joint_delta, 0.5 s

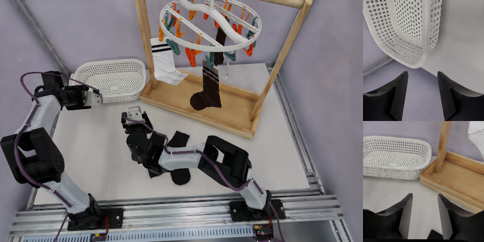R joints 67 121 77 47 60 -7, 341 126 194, 99 12 4, 12 -99 8, 39. L joints 14 104 82 -32 19 100, 477 401 147, 63 -18 -75, -77 -2 -64, 45. Camera -126 -29 888, 52 -1 -85, -5 -100 -2

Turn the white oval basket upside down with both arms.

R500500500500500500501 L389655731321372405499
